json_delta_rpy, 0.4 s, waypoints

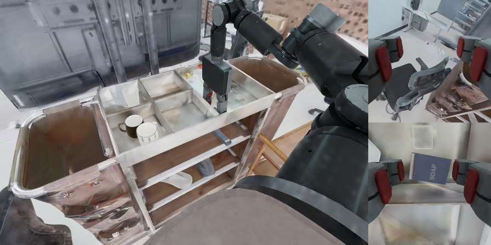R 402 -606 392, -3 -10 -99, -95 32 0, 98. L 342 496 710, 94 0 -35, 12 -94 33, 106. Base. Head -45 45. Camera 57 -56 952, 50 -50 -71, -71 -71 1

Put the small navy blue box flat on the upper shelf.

{"right": {"position": {"x": -0.5, "y": -0.4, "z": -3.8}, "rotation": {"roll": -0.1, "pitch": 0.0, "yaw": 0.0}, "grip": 0.92}, "left": {"position": {"x": 0.1, "y": -0.1, "z": 0.0}, "rotation": {"roll": 0.0, "pitch": -0.1, "yaw": 0.0}}}
